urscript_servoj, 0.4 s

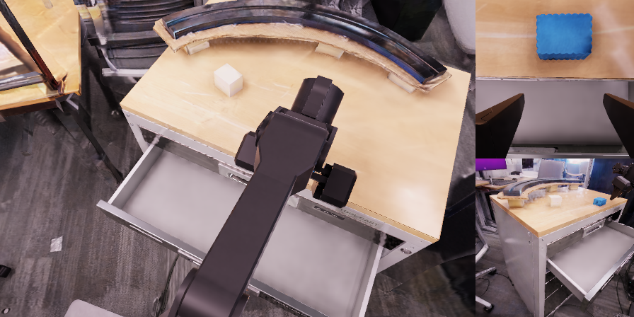R joints 1 98 89 -59 0 -1, 396 5 59, 37 0 -93, 3 -100 1, 74. Camera 107 -30 591, 45 23 -87, 46 -89 0
servoj([0.0137, 1.7087, 1.5502, -1.0347, 0.0024, -0.0178])
rq_move(37)

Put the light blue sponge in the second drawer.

servoj([0.0149, 1.9470, 1.9199, -1.1696, 0.0047, -0.0118])
rq_move(29)
